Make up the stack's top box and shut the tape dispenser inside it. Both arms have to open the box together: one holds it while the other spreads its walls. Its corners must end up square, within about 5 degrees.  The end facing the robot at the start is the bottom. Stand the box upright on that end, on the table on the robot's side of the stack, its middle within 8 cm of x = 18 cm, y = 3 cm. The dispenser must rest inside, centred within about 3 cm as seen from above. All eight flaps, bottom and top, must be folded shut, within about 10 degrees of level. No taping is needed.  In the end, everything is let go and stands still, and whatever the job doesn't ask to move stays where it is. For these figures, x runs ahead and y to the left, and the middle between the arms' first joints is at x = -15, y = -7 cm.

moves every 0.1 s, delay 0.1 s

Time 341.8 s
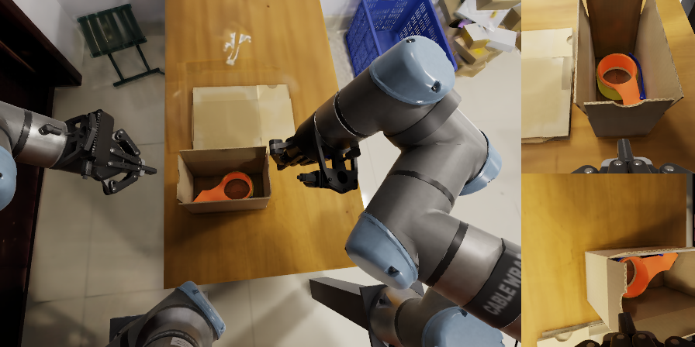C572 R517635296463593497407463495001 L450641294558582502504500400000

R495541499500500504500 L528521494500497500500
R482531498 L533517495
R473521497 L536512496
R466511497 L537506498
R463505497 L538502500
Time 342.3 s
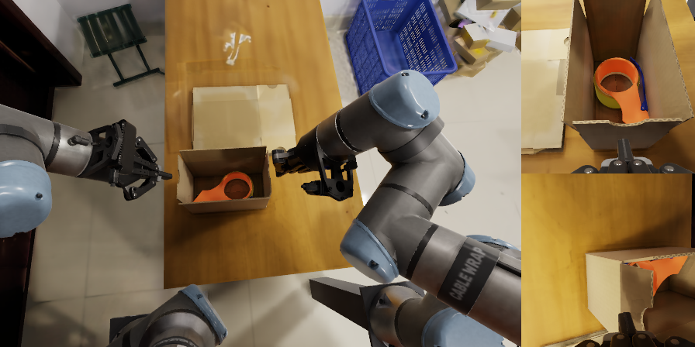C572 R516646296458591497409458494001 L458646292557582503506500400000

R461502497 L536502501
R461501498 L535502501
R464504498 L531506501
R467508498 L528510500
R475512499 L521514500
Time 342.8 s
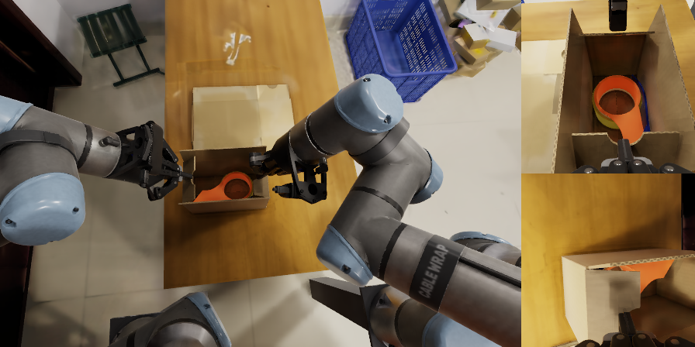C572 R505647295458591497409458494001 L468647293557582504506500400000

R481515499 L515517500
R489517499 L509518500
R494517500 L505518499
R498514500 L502514499
R499510500 L501509499
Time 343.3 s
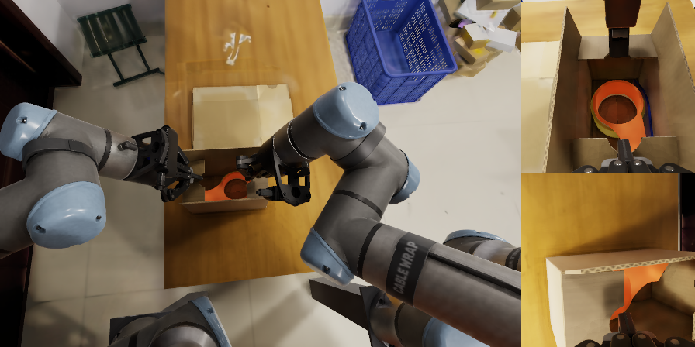C572 R500651295458591497410458494001 L473651293557582504506500400000

R500506500 L501506499
R500504499 L501503499
R500502499 L501502499
hold
hold
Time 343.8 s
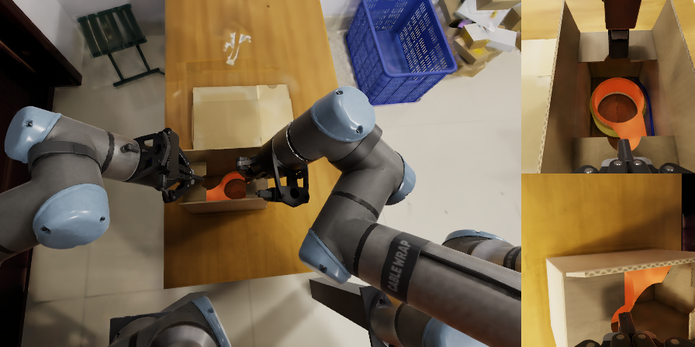C572 R499653294458591497409458494001 L473653293557582503506500400000

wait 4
R500489500 L500488501
R501477499 L500477502
R501462498 L501462503
R501449497500499501500 L501450504500499500500
R501445490 L502445510
R502444484500498501500 L502443515
R502456469 L501455529
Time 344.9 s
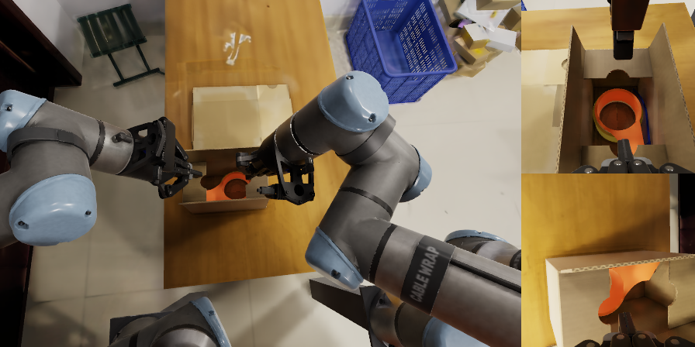C572 R500643293458591497409458494001 L473643294558582503507499400000

R502468458 L500468541
R502481448 L499481551
R502491442 L499490558
R502505445 L498504556
R502516450 L499514552
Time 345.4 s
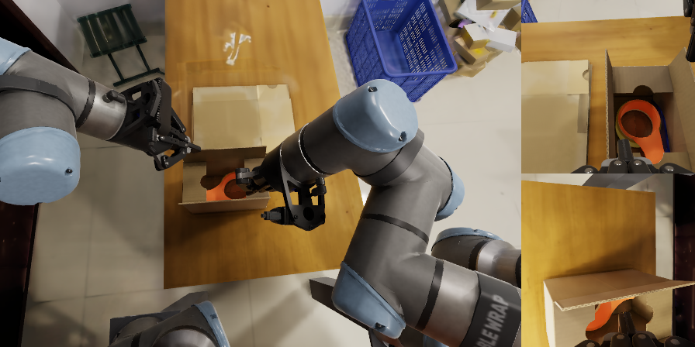C572 R500634281458590496410457493001 L473634306558582504507499400000

R502528464 L499527539
R501537477 L499537526
R500538493 L500539509
R500537506 L500538495
R499526519 L502527482
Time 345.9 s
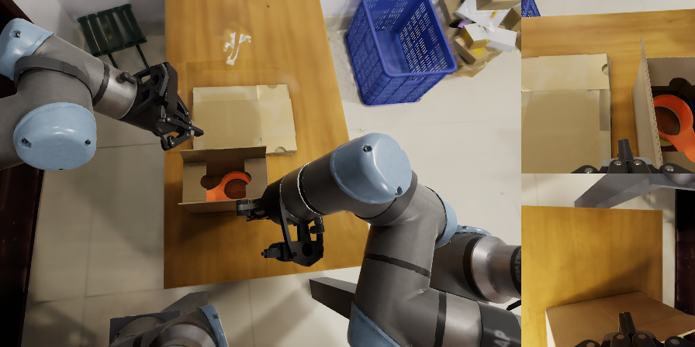C572 R500643271458590496410457493001 L473643316558582504507500400000

R498515528 L502515473
R498505533 L502505468
R497498537 L502498464
R496497537 L502498464
R497498536 L502499465
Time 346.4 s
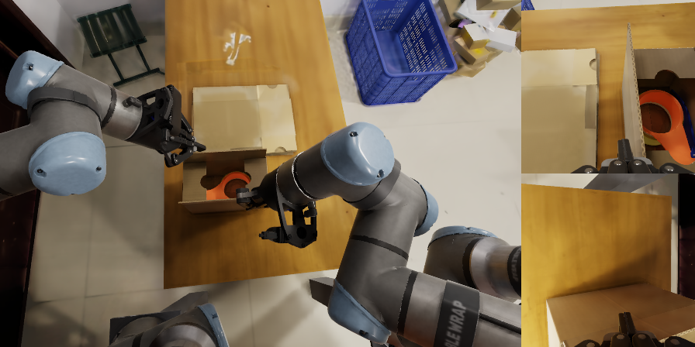C572 R500647280458591496410457493001 L474646307558582504507499400000

R497502533 L502503468
R497506531 L501507470
R498511524 L501512477
R498515518 L500516483
R499515512 L500516489
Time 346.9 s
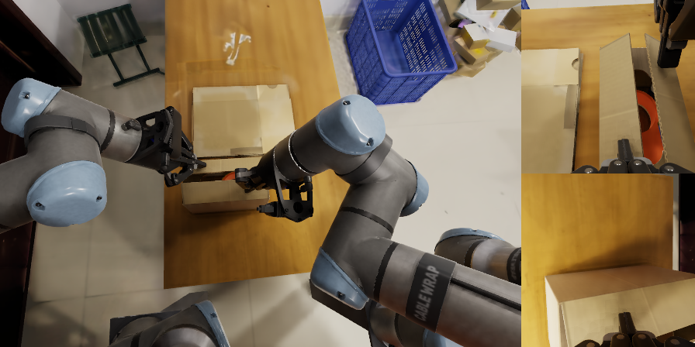C572 R499648288458591496410458493001 L475647299558582504507499400000

R499514507 L499515494
R499512504 L499513497
R500512501 L499512499
R500508501 L499509499
R500505500 L499506500
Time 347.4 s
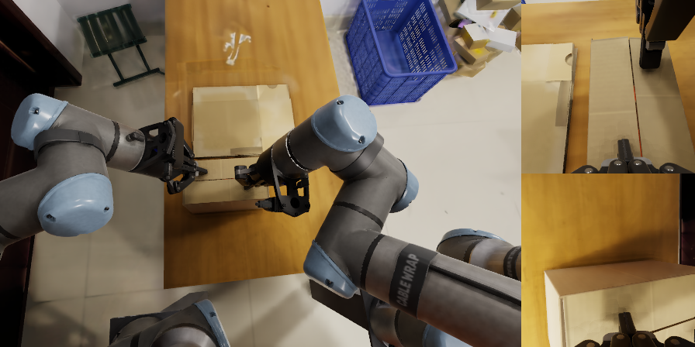C572 R499653290458590496410457493001 L475652297558582504507500400000

R500503500 L499503500
R501502500
hold
hold
hold
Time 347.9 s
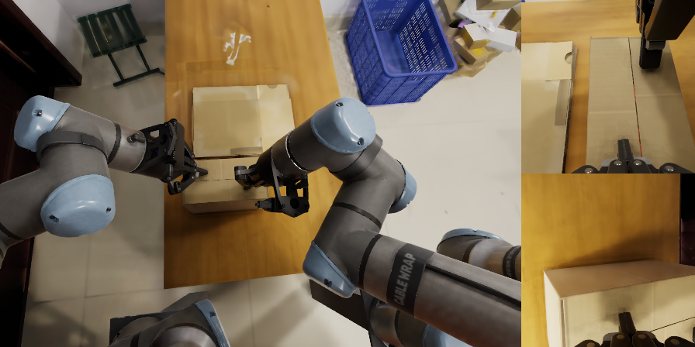C572 R499653290457590497410457493001 L475653297558582504507500400000

hold
R503491500500500499540 L497491500500499501540
R505481500500500499540 L495481499500499501540
R514464501500500499540 L486464499500499501540
R521449503501500500540 L477449499501500500540
R537445504501500500540 L462446498501500500540
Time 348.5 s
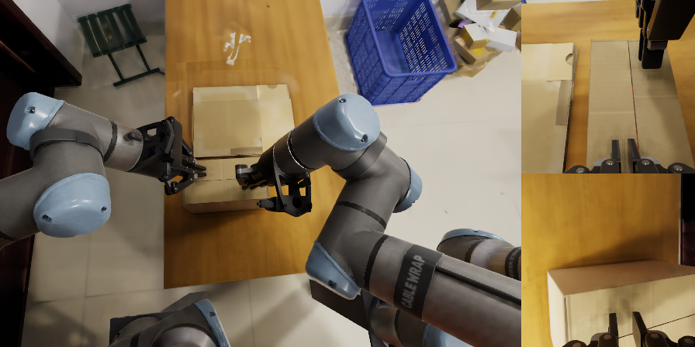C572 R500650290458591496410458493025 L474649297557582504508499400018

R550446505500500500538 L449446496501500500540
R556452505500500501530 L443452495500500500531
R558457505500500501529 L441458495500500500530
R552465504500500501514 L447465495500500500523
R546470504 L453471496500500501510
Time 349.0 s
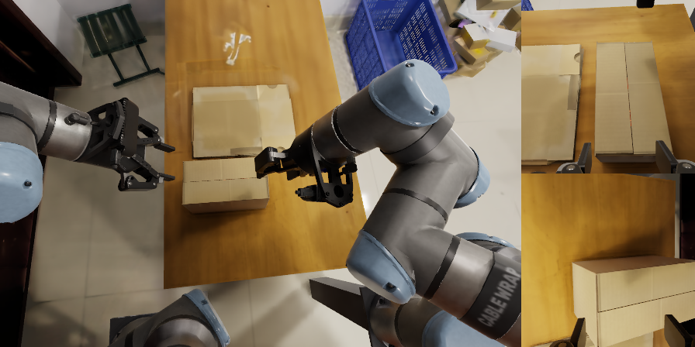C572 R514635291458591496410458493070 L460634296558582504508500400064

R533479502 L467479497
R521486502 L478486498
R512491501 L487492499
R506494501 L493496499
R502496501 L496498500
